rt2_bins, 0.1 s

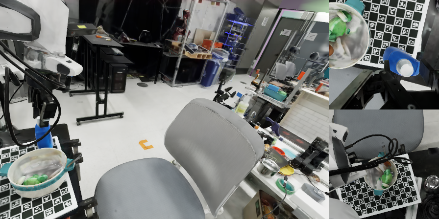R 252 113 307, -18 -7 -98, -31 95 -1, 50. Camera 312 -400 657, 54 69 -49, 84 -50 22

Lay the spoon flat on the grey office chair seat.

0 129 128 131 128 128 128 115
